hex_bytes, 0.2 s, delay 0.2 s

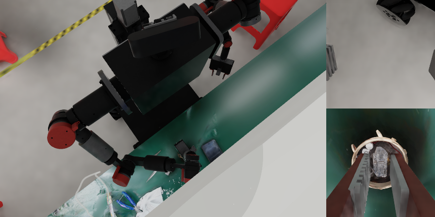R 106 1081 -41, 0 100 0, 59 0 -81, 16. L 383 1425 484, 3 94 -34, -91 17 38, 70. Base. Head -18 52. Camera 1104, 0 98 17, 100 0 0

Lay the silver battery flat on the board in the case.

7E68097B48037F5804969800800800800800800000800800800800800
